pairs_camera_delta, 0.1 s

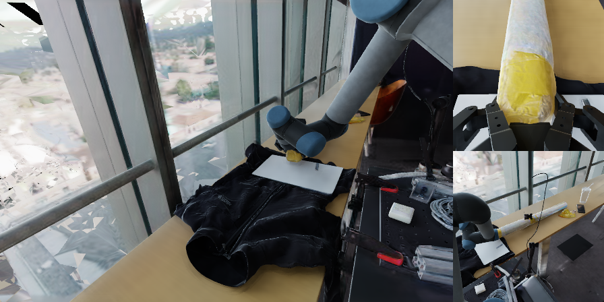R 293 11 935, 45 43 78, 82 16 -56, 55. Camera 474, -8 -91 -41

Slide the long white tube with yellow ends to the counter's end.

position x=+30 y=-26 z=+44 rotation rx=+0.5 ry=-1.6 rz=-0.3 grip=-40
